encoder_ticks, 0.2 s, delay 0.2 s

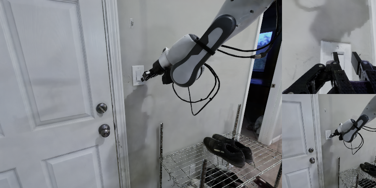R joints 17 16 -12 -124 -11 199 12, 741 105 358, 85 11 -52, -14 99 -3, 27. Camera 145 551 468, 79 -55 -26, -58 -82 -3
2241,2229,1914,633,1921,4317,2182,27

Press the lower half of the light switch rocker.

2181,2296,1968,722,1886,4300,2218,0
